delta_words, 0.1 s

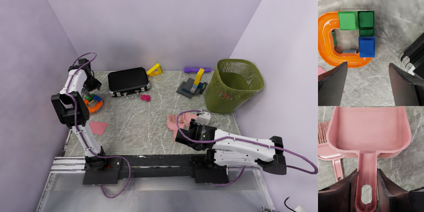R 212 701 278, 23 60 76, 97 -3 -26, 26. L -422 736 548, -34 91 25, 59 0 81, 66. Camera 858, 2 86 52, 100 -2 0

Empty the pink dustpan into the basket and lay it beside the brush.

R right 23 down 20 away 15 tipaway 7 cw 4 tipright 2 close 26 L right 2 away 2 tipaway 0 open 1
